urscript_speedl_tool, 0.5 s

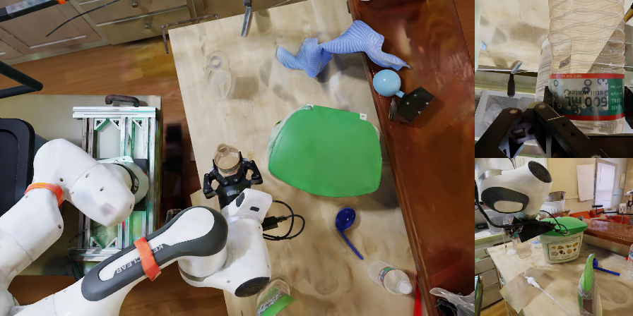R -23 932 73, -15 64 75, -96 10 -27, 63. Camera 1139, 0 100 8, 100 0 0

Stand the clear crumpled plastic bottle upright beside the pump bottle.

speedl(in_tool([-0.035, 0.000, 0.133, 0.11, -0.36, 0.20]), a=5)
rq_move(188)
